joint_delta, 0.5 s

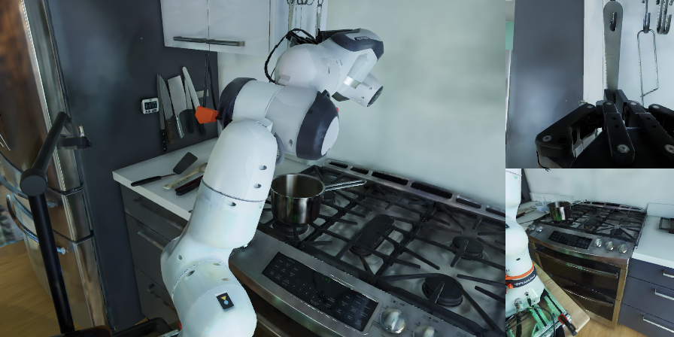R joints 1 18 33 -83 107 103 72, 525 -524 569, 88 23 41, 25 -97 0, 11. Camera -466 156 645, 80 -44 -41, -48 -88 0

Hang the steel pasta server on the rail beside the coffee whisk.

R499498496497477503506519
